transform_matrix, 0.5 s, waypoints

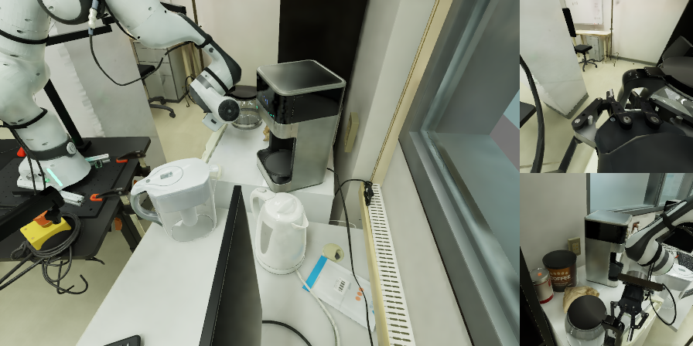R 501 332 100, -24 88 -42, 97 25 -2, 38. Camera 669 -717 645, 1 75 -66, 100 -1 0
matrix: -0.087 0.968 -0.237 0.501 0.408 0.252 0.877 0.332 0.909 -0.020 -0.417 0.100; gripper: 0.038

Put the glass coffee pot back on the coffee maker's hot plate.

matrix: -0.092 0.976 -0.199 0.507 0.412 0.219 0.884 0.336 0.906 0.000 -0.423 0.098
